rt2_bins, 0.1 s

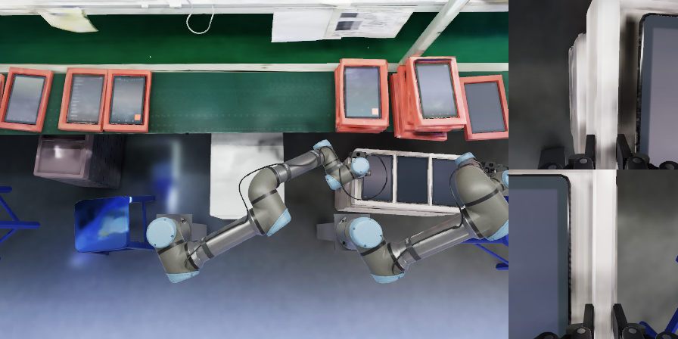R 244 -1056 -198, 9 0 -100, -6 -100 0, 19. L 292 -485 -206, 4 -21 -98, -5 -98 20, 21. Camera 10 14 1652, 16 1 -99, 0 -100 -2

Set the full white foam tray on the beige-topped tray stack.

0 128 127 128 128 128 128 254 128 127 128 128 128 128 255
